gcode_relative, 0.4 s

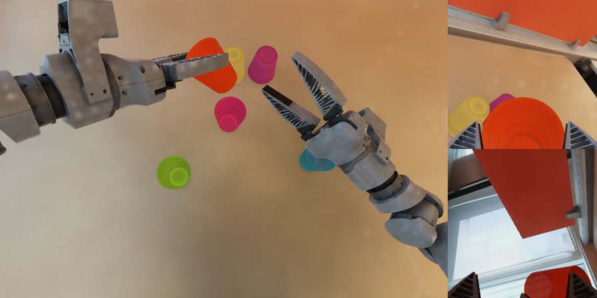R 514 -65 238, 73 67 14, -10 31 -95, 85. L 551 73 240, 50 -71 -49, -42 -70 58, 82. Camera 298 61 626, 23 -5 -97, -4 -100 4

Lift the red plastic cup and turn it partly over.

T1 G91 G1 X0.0 Y0.0 Z0.0 A0.0 B0.0 C0.0 S84.9
T2 G91 G1 X5.7 Y-22.4 Z16.0 A-17.2 B13.3 C12.7 S76.4
